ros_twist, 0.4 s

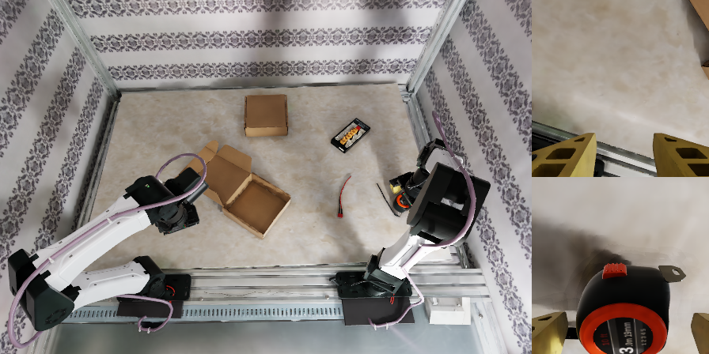R 237 -433 32, -3 2 -100, -94 -34 2, 77. L 146 213 140, 21 9 -97, 34 -94 -1, 34. Camera -169 -28 936, 49 2 -87, -1 -100 -2

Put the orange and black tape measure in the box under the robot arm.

right_twist: {linear: {x: 0.001, y: -0.001, z: 0.004}, angular: {x: 0.00, y: 0.00, z: 0.00}}
right_gripper: {position: 0.061}
left_twist: {linear: {x: 0.000, y: 0.000, z: 0.000}, angular: {x: 0.00, y: 0.00, z: 0.00}}
left_gripper: {position: 0.035}
